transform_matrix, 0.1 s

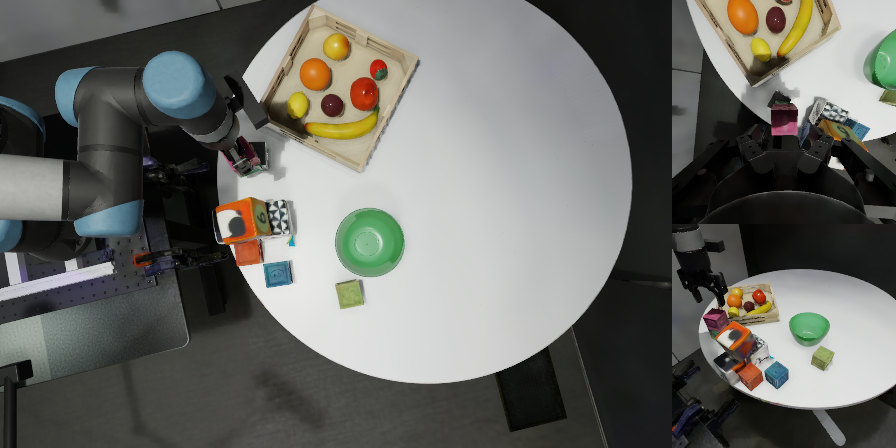R 422 51 206, 0 0 -100, 33 -94 0, 77. Camera 562 -201 990, 2 8 -100, 97 -22 0
matrix: 0.943 0.334 -0.002 0.422 0.334 -0.943 -0.001 0.051 -0.002 0.000 -1.000 0.206; gripper: 0.077

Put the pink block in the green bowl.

matrix: 0.944 0.331 -0.002 0.420 0.331 -0.944 -0.001 0.050 -0.003 0.000 -1.000 0.205
